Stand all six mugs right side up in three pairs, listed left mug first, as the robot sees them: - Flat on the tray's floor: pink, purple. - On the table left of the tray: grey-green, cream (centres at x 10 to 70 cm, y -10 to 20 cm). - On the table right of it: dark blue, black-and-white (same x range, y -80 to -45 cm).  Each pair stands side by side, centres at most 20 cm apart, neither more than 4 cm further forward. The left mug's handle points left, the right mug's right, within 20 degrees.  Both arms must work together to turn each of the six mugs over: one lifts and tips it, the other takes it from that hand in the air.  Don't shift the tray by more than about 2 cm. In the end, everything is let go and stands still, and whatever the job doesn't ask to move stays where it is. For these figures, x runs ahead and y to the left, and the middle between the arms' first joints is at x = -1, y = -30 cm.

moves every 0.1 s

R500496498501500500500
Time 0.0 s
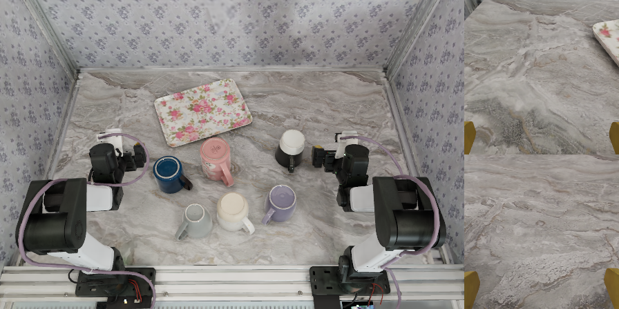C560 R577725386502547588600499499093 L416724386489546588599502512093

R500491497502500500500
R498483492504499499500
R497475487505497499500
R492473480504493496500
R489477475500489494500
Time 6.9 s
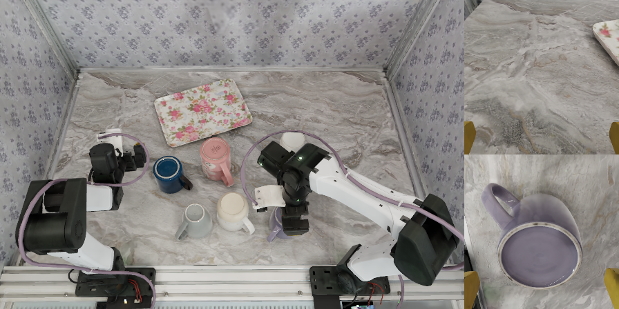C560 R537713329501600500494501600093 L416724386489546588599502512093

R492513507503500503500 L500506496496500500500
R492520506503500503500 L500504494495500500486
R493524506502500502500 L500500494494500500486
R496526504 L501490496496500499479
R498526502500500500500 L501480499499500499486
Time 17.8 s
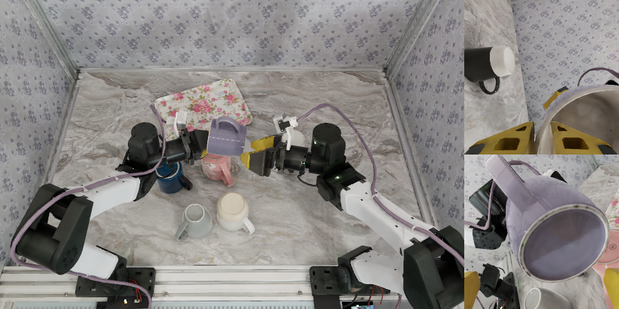C560 R507678354405517525530561573092 L492687371592512538518403487009

R469543487510489466500 L494521569502481525492
R472550484509488465500 L493525568502482528492
R474549468508481466500 L492527566502483531492
R472543455508475468500 L490527563502484533492
R487542467510480468500 L489527550501489534492
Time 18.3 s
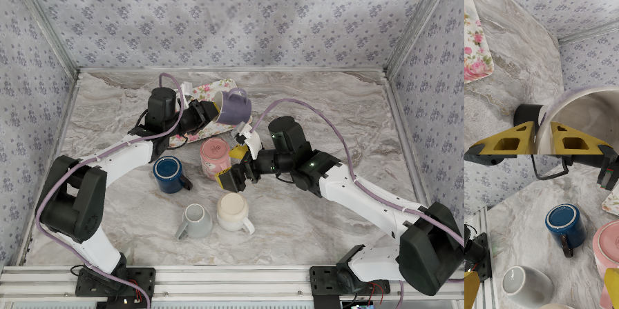C560 R493687348412546515534536587093 L490694398573539557552415492009

R495544472510482467500 L489527541500492535493
R500544471510481467500 L487527533499495535493
R503542469510479468500 L485526528499497536493
R507538469510478469500 L483525522498499536493
R508536469510478470500 L481524519497501536493
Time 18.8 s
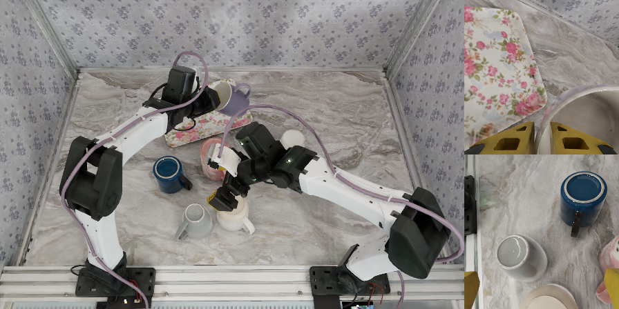C560 R488695339427568505519513597093 L487702412547564561582443496008

R505531471510479474500 L480522514495503535493
R502528473510480477500 L478521511494504535493
R498530477507484481500 L477520506493505535493
R496532479504487484500 L476520502492506535493
R501534483500491486500 L476520498491507534493
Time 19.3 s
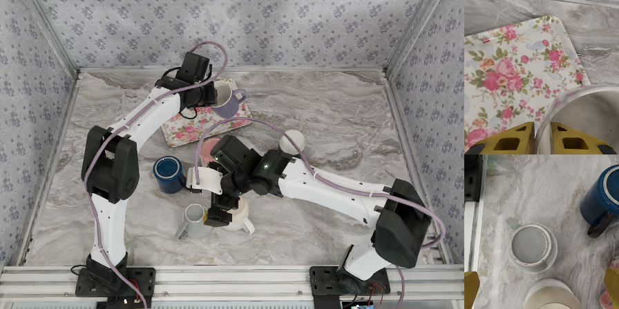C560 R483701331439579500499499600093 L481706419521579557598479493008

R505533486498494487500 L475519496489507533493
R508525491498497490500 L481519499489506528493
R509520491498497491500 L487518504490506523493
R509516492498497492500 L494519509492504516493
R509516492498497492500 L499521512493503511493
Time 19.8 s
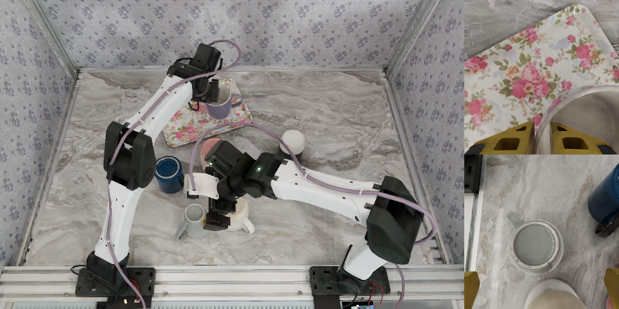C560 R482704330442581499497499600093 L479710424504585552599503488008

R509516492498498492500 L499519508494502507493
R509516492498498492500 L498515504495501505493
R509514492498498493500 L496511497495500505493
R508510494498499495500 L495506496496500504493
R506506496499499497500 L495505495496500503493
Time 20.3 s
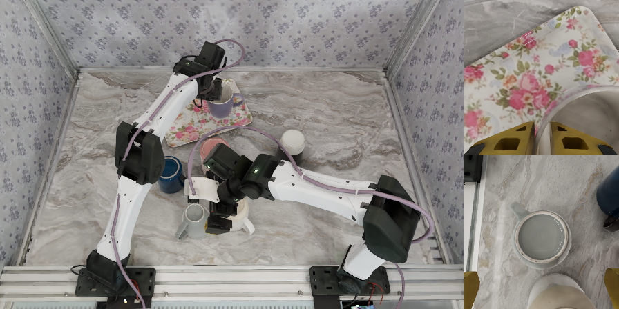C560 R484707328446584497495500600093 L480713428501586551599507486008

R504505498 L495506494496500503493
R503504498 L495507494496500503493
R502503499 L495507495496500503493
R502503499 L496506496497500502493
R501503499 L497505497
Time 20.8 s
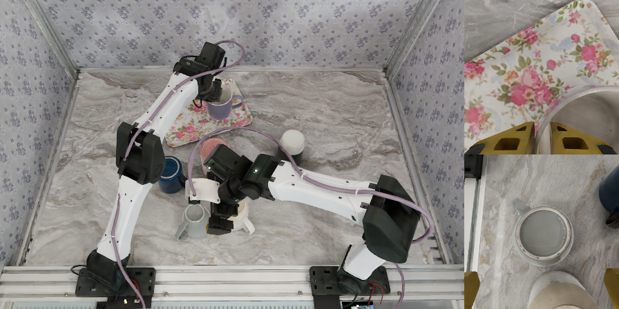C560 R484708328447585497494500600093 L480714427500587549599508486008

R501502499 L498504498
L498503499
L498502499
L499502499
L499502499
L499502499
L499502499
L499502499
hold
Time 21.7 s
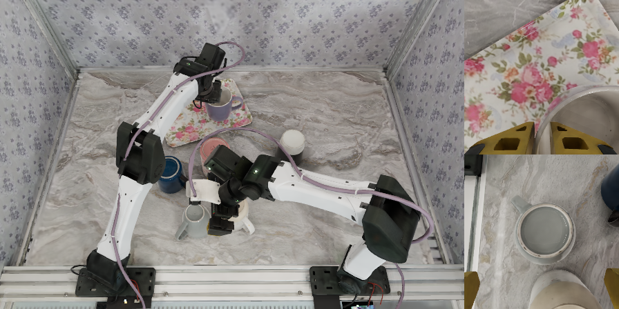C560 R485708328448585496494501600093 L479715426499588548599509486008

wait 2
L500498501
L500498501
R491501504501501502500 L501501504502500499493
R482504509503502504500 L502504507503499499493
R477513509503502504500 L502508508503499499493
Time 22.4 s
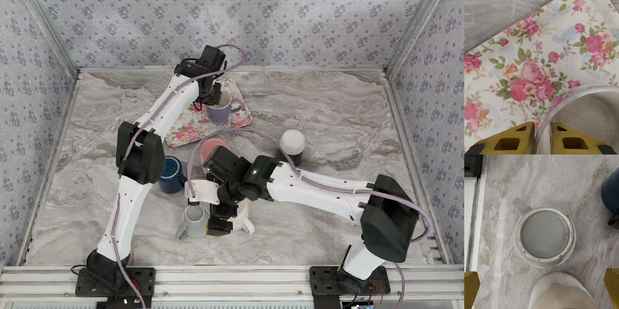C560 R483709328447585497494500600093 L479717426498588547599509486008

R474521508502502503500 L503508509503499499493
R476525505501502502500 L503509508503499499493
R479527503 L502512506501499499493
R482524503501502501500 L502511505
R484521503500502501500 L502507505
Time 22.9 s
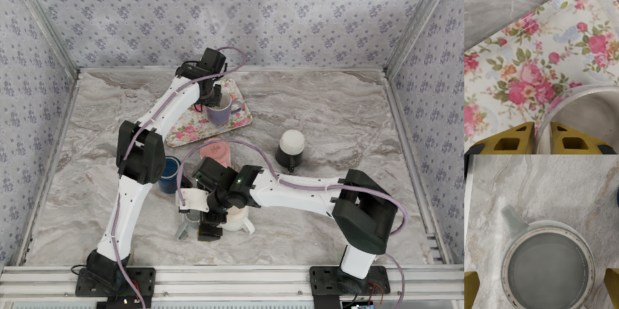C560 R477720327448586496493500600093 L479720426498588547599510486008

R486515504 L502505505502499499524
R489511504 L502504505502499499524
R491507504 L501504501500499500519
R493506503500502501500 L497504493496499501500
R494505503 L498494492497499501500
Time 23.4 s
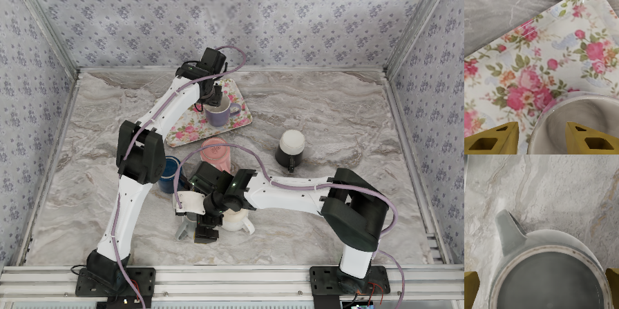C560 R475724327448585496493500600093 L479719428499587549599509486031

R495504503 L500484493499498500500
R496502503500502500460 L501468493503499498500
R496500503500501501460 L503455493508499496500
R500500501499501499460 L501448487510499495500
R503500500498501498460 L500439483513499494500
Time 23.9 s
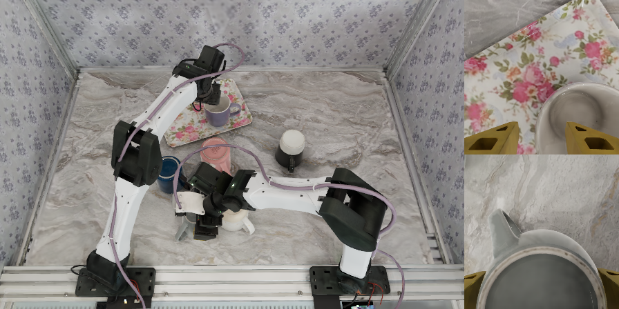C560 R475724327448586496493500600075 L478713425499586551599508488031

R507495498496502497460 L501434482517500491500
R511490496495503496490 L502436482519501489500
R509473498493507500490 L503440480519502486508
R505456501491511505490 L506441481520504483508
R503449508488517509490 L510445483519506479511
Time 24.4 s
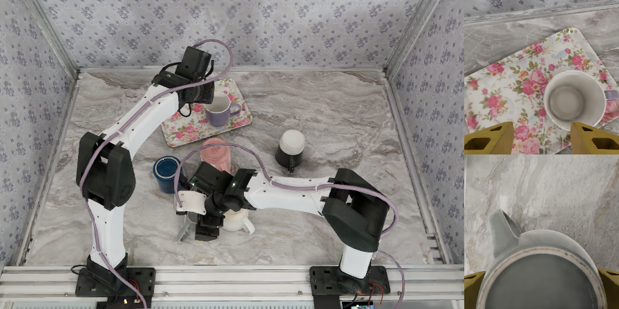C560 R476723326451587495498504600075 L476696416506576565599502488038

R498443514487520514490 L513448485519509476508
R493441522486524518490 L515454489518511475511
R491441525485525520490 L515458491517512474508
R489443525484525521490 L513461494516513474500
R487443526484525523490 L511462494517514474500
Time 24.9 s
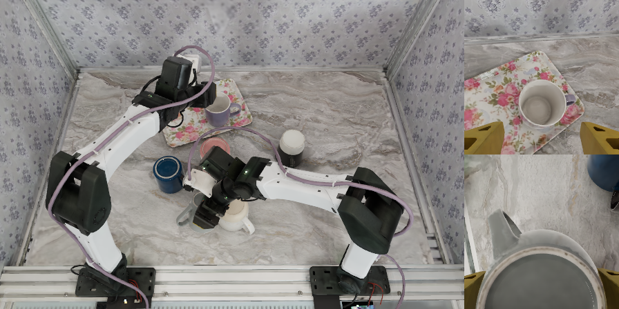C560 R479716333444583496530525592075 L478686410532558575595479476052

R487442527484525524490 L511460491517516475500
R488442529484525525490 L512458487518517476500
R491442528483524526490 L511455483520519477500
R493443528483523526490 L509454479521519478500
R496444527483522526490 L507455473521521479500
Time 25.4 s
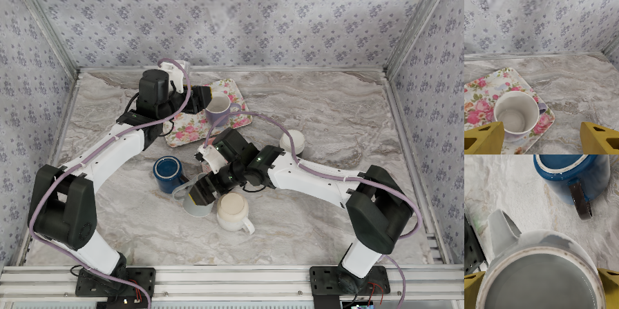C560 R480708343431573501553550569075 L479681405554537575583463458052

R498443526483521526490 L506455468522521481500
R499442526482521526490 L504456462523522483500
R501440526483520526490 L503457457523523485500
R502438526483519527490 L502460452524524487500
R505438525483518528490 L501463447525524488500
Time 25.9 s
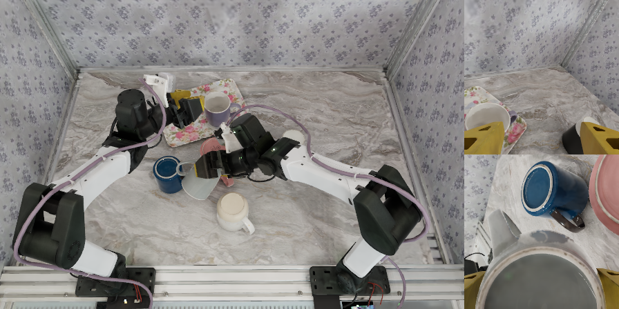C560 R482702352422563506560571537075 L477675394572515568567460438052

R507437524483517528490 L500469441525524491500
R509436523483516528490 L498472437525524493500
R510434522483515528490 L497477434525524495500
R512433521484514529490 L496483432524523497500
R515433519484513529490 L497492434522521499500
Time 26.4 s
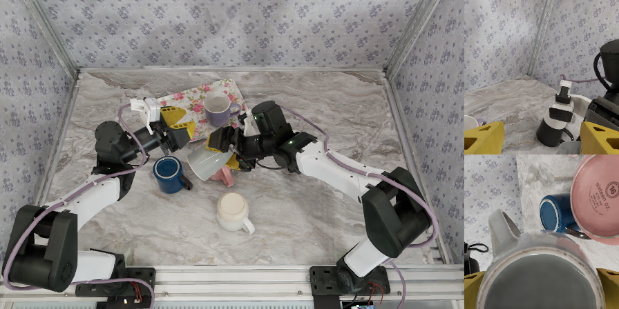C560 R488694361414550512549587496075 L475671374586494551548472417052

R517433518484512528490 L497498436520518501500
R519434517487511527490 L499504447516513502500
R521436515489510526490 L500508458512508503500
R521441512493507523490 L510503472508507502500
R519445510497505520490 L519499481507508502500
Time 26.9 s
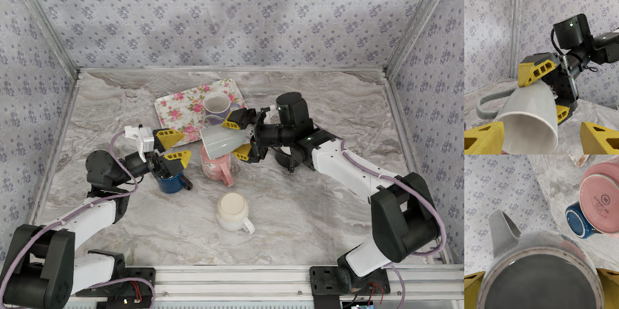C560 R497685370409535521524588459075 L474674356592488537536485408052

R514450506503502516490 L520496487505508501500
R510454502506501513490 L517495492504506501500
R506457498509499511490 L509496498503502501500
R504458497511498510490 L505496501503501501500
R503459497512497509490 L503496503
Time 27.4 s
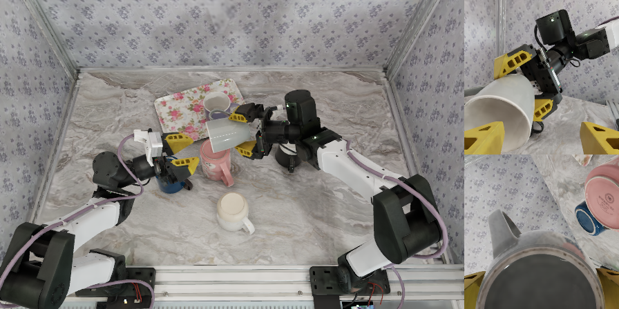C560 R499683372408532523517586452075 L479674353594488531530488405052

R503460498513497508490 L502496503
R503460498513497508490 L502496503
R503460498513498508490 L502496503
R502463499513498507490 L502497502
R500472500510498506490 L502500501
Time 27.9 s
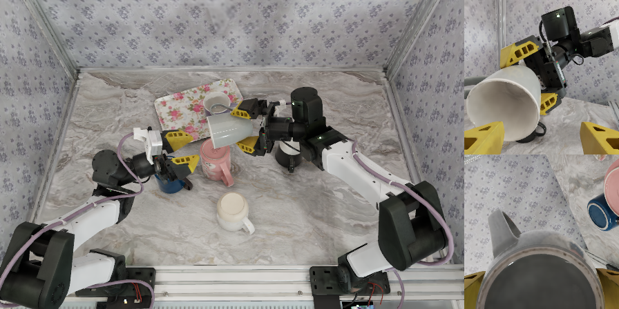C560 R500677371406526523514589457075 L479672354594487531530490405052

R499484501506499503490 L502503500
R499494503503500501490 L501503500
R500497503
R500498503
R500498503
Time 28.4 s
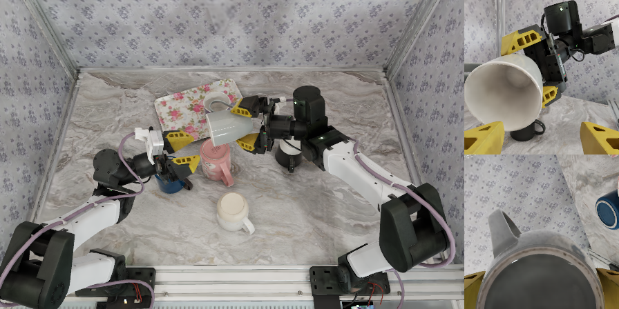C560 R500673371405522523512591461075 L479673354594488531530490405052

R500498503
R500498503
R500500502
R500502502
R500503501
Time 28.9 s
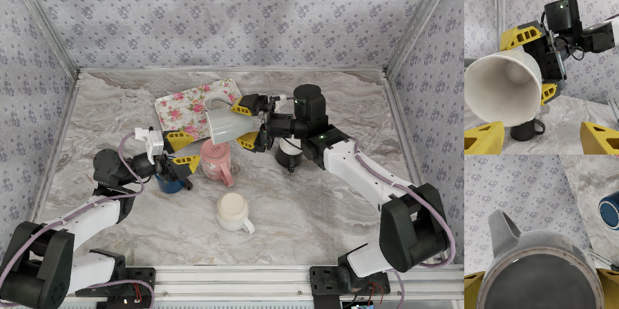C560 R500672371405521523511592462075 L479673354594488531530490405052

R500503501
R500503501
R500503501 L504498508501498498500
R500503501 L508497516502495496500
R500503501 L518495517503496496500
R500503501 L523490514504497496500
R500503501 L526484509505499497500
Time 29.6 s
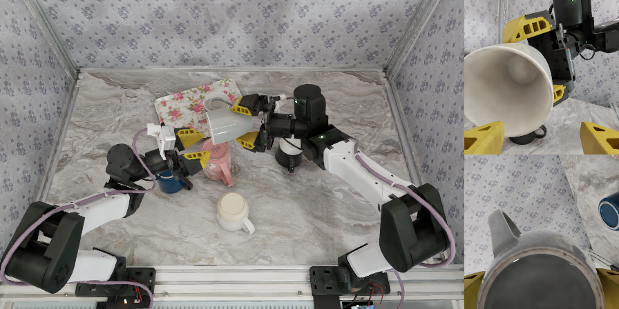C560 R500672371405522524512592463075 L486675358594488532530486406052

R500503501 L524483507506500497500
R500503501 L520487506505500498500
R500503500 L516493505503500499500
R500503500 L511495503
R500503500 L508496502
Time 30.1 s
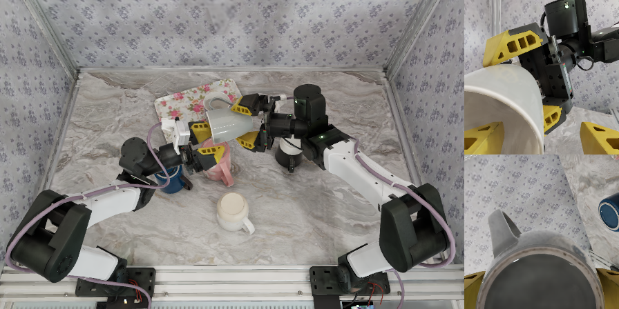C560 R500672371405522524512592463075 L494671359594485529528489405052

R500502500 L505497502
R500503500 L503499502
R500502500 L501499502
R500502500 L501499502
L501499502
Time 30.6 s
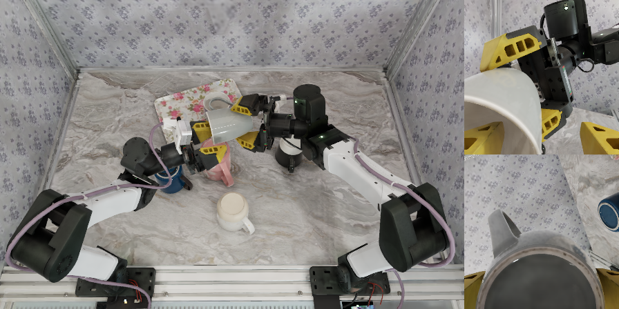C560 R500673372405522524512592462075 L495671359594485530528489405052

hold
hold
hold
L500500500500501500460
L500500500500501500460
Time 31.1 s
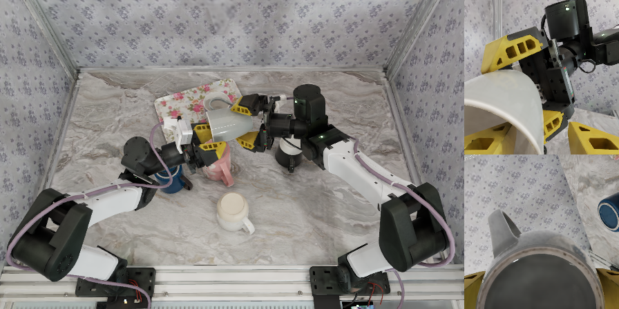C560 R500673372405522524512592462075 L495671360594485530529490405024

L500500500500501500466
L500500499500501500488
L500499498501501500494
L500499498501501500494
L500499498501501500495
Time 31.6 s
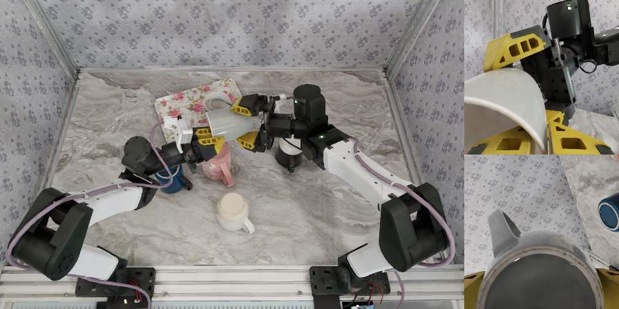C560 R500672371405522523512592463075 L495671360594485530529488405007

R500501500498501500519
R500501500498500500519
R500501500499500500517
R500503499 L498494499503500499495
R500503500 L498493498503500499495
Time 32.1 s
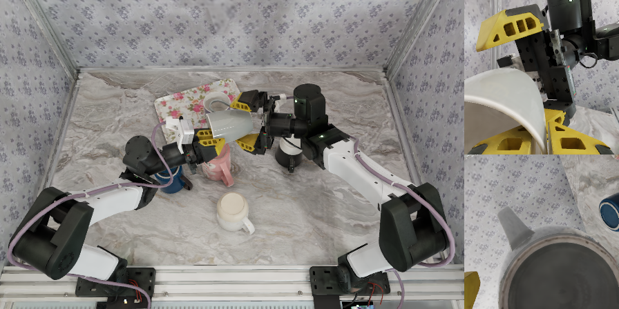C560 R500672372405521524512592463092 L495673360595487530528487405006

R500503500 L498493498503500499495
R504506493498497499500 L499493498503500499495
R509509486496494498500 L499493498503500499495
R525511487500497494500 L495503497498501501495
R539514488504501491500 L491513497493501503495
R534515484510501486500 L479520500487497506495
R523520478514498481500 L468526503483492509495
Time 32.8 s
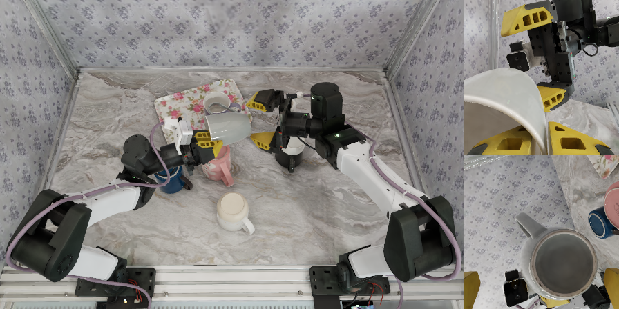C560 R511672372408526529517594469092 L492675360595492530528483406006

R504531473515494476500 L460526505480488510495
R492539471516491473500 L460527506480487511495
R486541468517488472500 L461531506478486512495
R487538467518487471500 L461536506476486513495
R492535469519486471500 L459536506474485513495
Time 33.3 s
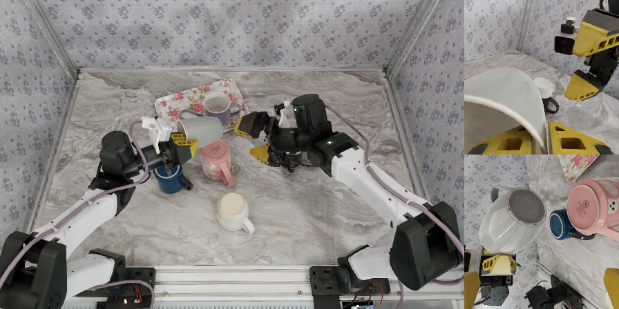C560 R506682364414544526543590489092 L478680362589508545545471415006

R495532469519485472500 L457532508475484513495
R499527470520484473500 L455524510476482514495
R501525470520483473500 L454518511478481514495
R503522470520482473500 L452516511478481515495
R505520471519481474500 L450517510478481515495
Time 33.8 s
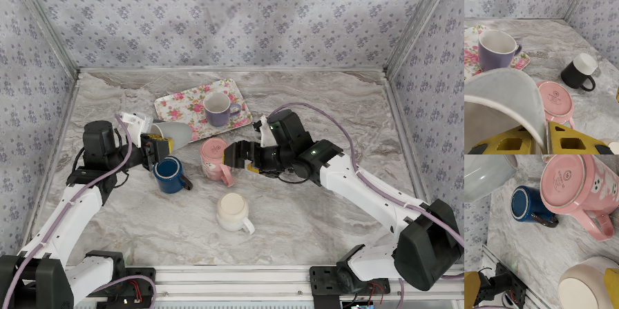C560 R502693352427565521569570521092 L459688369571538559571460442006

R509519472519480474500 L449519510476481515495
R512519472518480474500 L450522510474481515495
R514518472518479474500 L450526509472480514495
R515516472517478474500 L449527506472480514495
R516513474517477475500 L449526505472480514495
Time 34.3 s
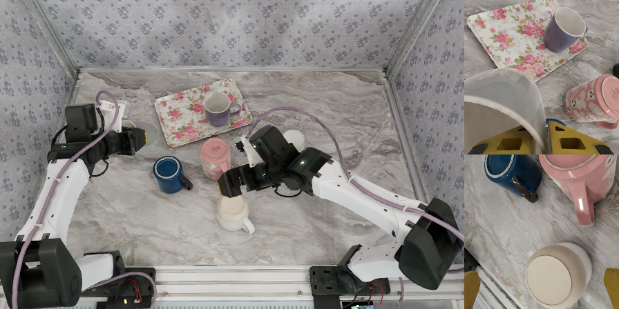C560 R502699343442579520575542552092 L440693376545565561589463473006

R517512475517477476500 L449524505472480514495
R518512477516477476500 L449523504471480514495
R519511478516477476500 L449523502471479513495
R515508481515478480500 L448524499470479513495
R510507483515479483500 L449524497469478512495
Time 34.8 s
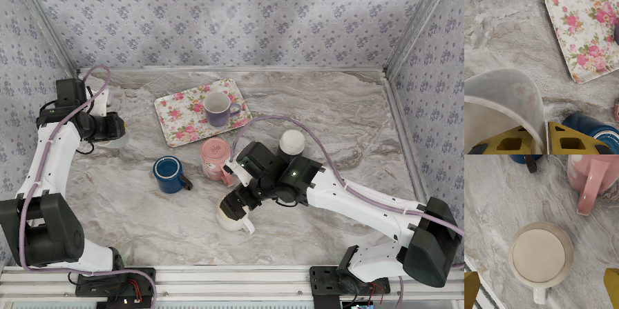C560 R504703336455587522564514576092 L421698383519586548597477503006

R507512486511483486500 L450525496469477512495
R505518487507486488500 L451524494468477512495
R508523490503491489500 L455525498470479510495
R510529492500494489500 L457524503472481509495
R510528493499496490500 L464528508476484506495
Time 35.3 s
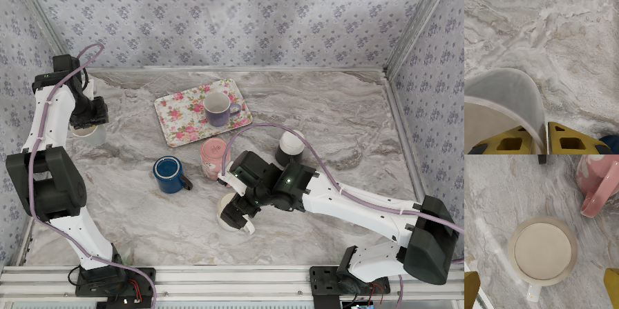C560 R503706333459588523555503584092 L404703393499596528596493527006

R509522494499497492500 L471530510479488504495
R507515494500497494500 L481529502482491502495
R507513494500497495500 L488525495484493501495
R507513494500497495500 L493518485486494501495
R507513494500497495500 L495512481487494501495
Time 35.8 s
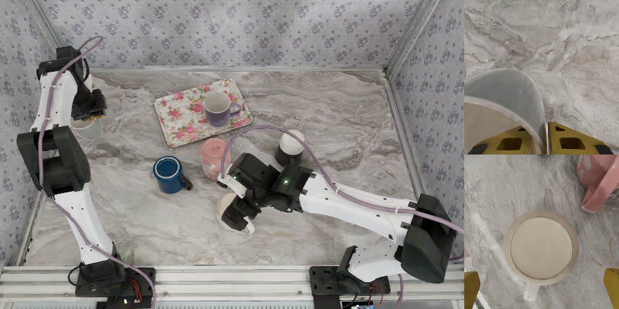C560 R504708333462590523554502584092 L399710402496598520595497532006

R506511494499498495500 L495510479488495501495
R504507497500499497500 L496511479488495500495
R503504498 L496511480489495500495
R503503499 L496511480489495500495
R501501499 L497511481489496500495
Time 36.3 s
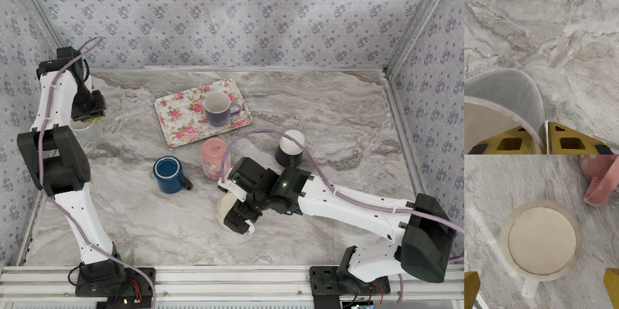C560 R505710332464590522552500585092 L398710400495598517594499535006

L497509484491497500495
L499505488494498500495
L500501492496499500495
L501499496
L501499498
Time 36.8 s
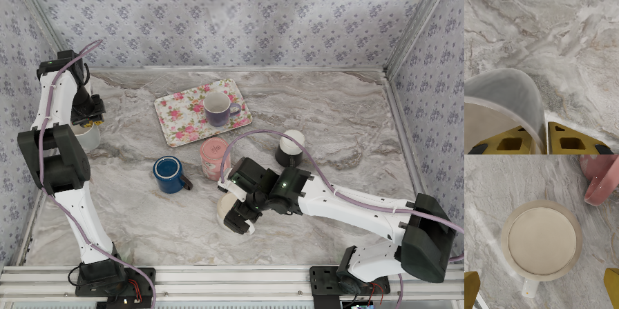C560 R505710332464590522552500585092 L398712397494599510593501537006

hold
hold
hold
R494503505500501502500 L500504504502501500495
R488506511501501505500 L500507508504501500495
R485514513502501505500 L500512507503501499495
